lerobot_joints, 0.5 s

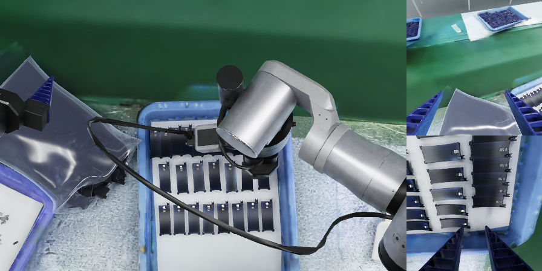R joints -65 -20 63 -66 -55 81 -126, 395 -64 42, 0 -1 -100, 100 6 0, 37. L joints -4 28 24 -126 48 73 102, 445 309 265, 80 -24 -55, -28 -96 1, 103. Camera 134 24 1156, 25 1 -97, 5 -100 0
{"right_j1.pos": -65.0, "right_j2.pos": -20.2, "right_j3.pos": 63.2, "right_j4.pos": -65.6, "right_j5.pos": -55.0, "right_j6.pos": 81.5, "right_j7.pos": -125.9, "right_grip.pos": 36, "left_j1.pos": -4.0, "left_j2.pos": 28.3, "left_j3.pos": 23.6, "left_j4.pos": -126.3, "left_j5.pos": 48.0, "left_j6.pos": 73.3, "left_j7.pos": 102.1, "left_grip.pos": 100}

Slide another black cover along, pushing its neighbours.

{"right_j1.pos": -60.5, "right_j2.pos": -27.9, "right_j3.pos": 66.0, "right_j4.pos": -80.3, "right_j5.pos": -54.7, "right_j6.pos": 82.3, "right_j7.pos": -120.1, "right_grip.pos": 36, "left_j1.pos": -4.0, "left_j2.pos": 28.3, "left_j3.pos": 23.6, "left_j4.pos": -126.3, "left_j5.pos": 48.0, "left_j6.pos": 73.3, "left_j7.pos": 102.1, "left_grip.pos": 100}
